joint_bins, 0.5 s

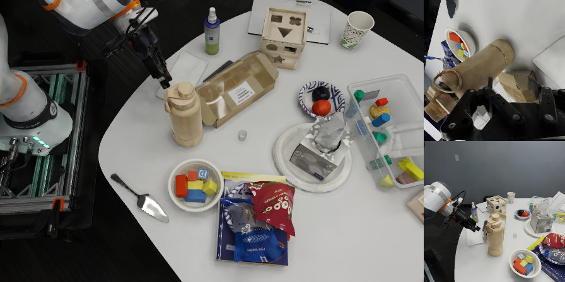R joints 11 -2 24 -158 -71 132 88, 369 87 139, 42 -57 -71, 2 79 -62, 66. Camera 468 -476 909, 3 43 -90, 100 -6 0

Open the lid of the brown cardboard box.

138 152 134 153 107 114 110 194
